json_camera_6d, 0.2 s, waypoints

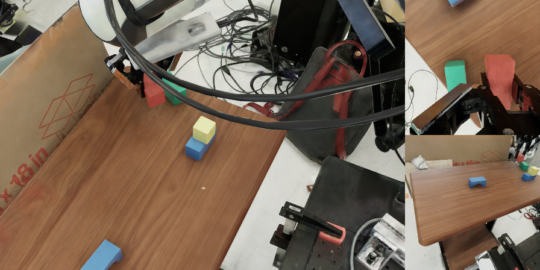R -92 -85 863, -1 61 79, -85 40 -33, 30. Camera 707, 0 -60 -80
{"arm": {"position": [-0.092, -0.085, 0.863], "rotation": [0.520, 0.679, -0.518, -0.854, 0.405, -0.327], "gripper": 0.030}}

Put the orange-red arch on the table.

{"arm": {"position": [-0.096, -0.045, 0.834], "rotation": [0.369, 0.741, -0.561, -0.929, 0.295, -0.222], "gripper": 0.000}}
